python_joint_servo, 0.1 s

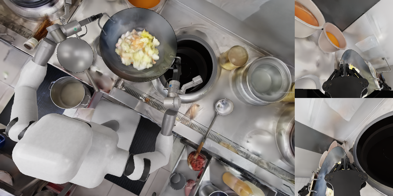R joints 1 30 0 -114 92 17 -35, 555 -294 338, 96 9 -26, -15 -61 -78, 9. L joints -34 38 21 -85 -105 33 18, 644 204 348, 82 -49 -29, -10 -62 77, 9. Camera 207 -145 1181, 10 -6 -99, 33 -94 9
right.servo_j([0.019, 0.524, 0.005, -1.988, 1.600, 0.292, -0.606])
right.gripper.move(0.009)
left.servo_j([-0.585, 0.672, 0.360, -1.485, -1.826, 0.569, 0.312])
left.gripper.move(0.009)

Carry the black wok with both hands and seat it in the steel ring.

right.servo_j([0.059, 0.415, -0.139, -2.046, 1.474, 0.225, -0.646])
right.gripper.move(0.000)
left.servo_j([-0.534, 0.755, 0.267, -1.449, -1.831, 0.646, 0.165])
left.gripper.move(0.000)
